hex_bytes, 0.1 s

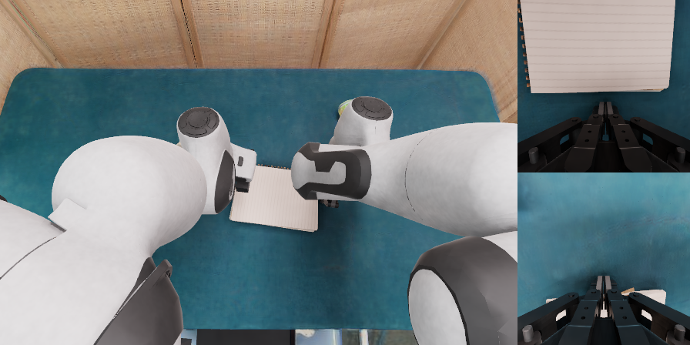R 173 846 259, -7 98 -19, -13 -20 -97, 2. L -81 847 278, 5 100 -4, -15 -3 -99, 1. Camera 868, 1 93 36, 100 -1 0

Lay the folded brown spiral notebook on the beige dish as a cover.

7E67FD801800800800FFF8208047FF80B80880EFEF
